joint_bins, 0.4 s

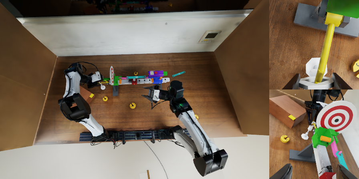R joints 15 60 44 -7 -54 -46, 253 -37 292, 31 93 -22, 87 -17 47, 44. L joints 18 116 98 -72 30 95, 390 296 133, 14 -48 -87, -97 -25 -2, 32. Camera 40 22 909, 35 0 -94, -3 -100 -1

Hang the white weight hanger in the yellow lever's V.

128 128 128 128 128 128 125 129 129 129 127 128 129 173
